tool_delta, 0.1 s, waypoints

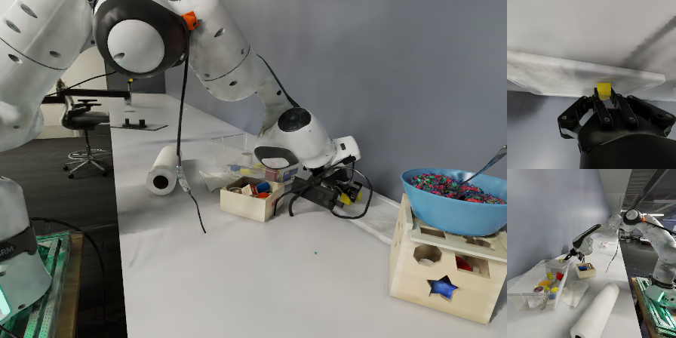R 285 327 761, 58 69 44, -63 3 78, 30. Camera 362, 1 32 95, 100 -4 0

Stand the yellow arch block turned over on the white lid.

R500496502502499499470
